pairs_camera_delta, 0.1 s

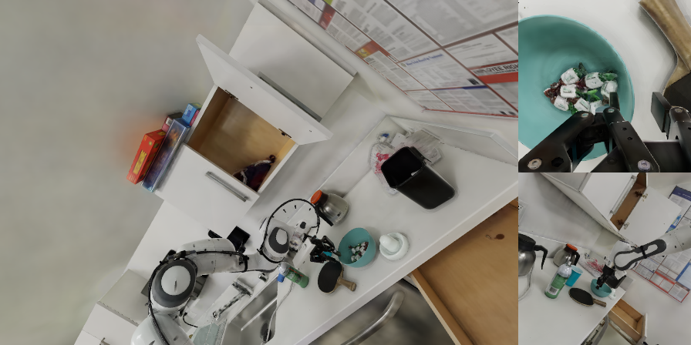R 328 363 896, 91 42 0, -38 84 38, 36. Camera 637, -82 -57 -9

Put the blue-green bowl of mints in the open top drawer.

position x=+14 y=+3 z=+3 rotation rx=+0.6 ry=-0.9 rz=-0.3 grip=-1
